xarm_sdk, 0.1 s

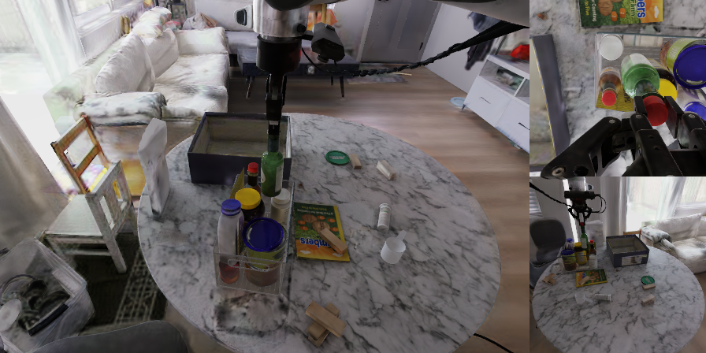R 739 106 317, -2 -1 -100, -72 70 1, 24. Camera 364 449 595, 59 -51 -63, -63 -78 5
arm.set_servo_cartesian([739.2, 106.0, 317.2, 179.6, -1.1, -134.3])
arm.set_gripper_position(229)

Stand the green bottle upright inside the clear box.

arm.set_servo_cartesian([751.8, 111.8, 315.5, 179.8, -0.2, -135.8])
arm.set_gripper_position(0)
